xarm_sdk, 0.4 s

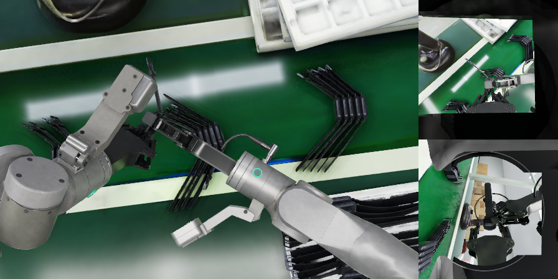R 500 75 165, 63 77 3, -15 8 99, 56. L 483 93 176, 44 -34 -83, -65 -76 -3, 9. Camera 301 -28 847, 23 4 -97, -12 -99 -7
right.set_servo_cartesian([500.4, 74.8, 165.2, 88.2, 9.6, 140.5])
right.set_gripper_position(652)
left.set_servo_cartesian([482.5, 92.5, 176.3, -177.8, -34.0, -41.8])
left.set_gripper_position(110)

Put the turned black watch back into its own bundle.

right.set_servo_cartesian([482.7, 52.3, 163.6, 88.5, 8.2, 140.1])
right.set_gripper_position(655)
left.set_servo_cartesian([490.1, 111.3, 174.5, -178.1, -33.5, -39.2])
left.set_gripper_position(0)
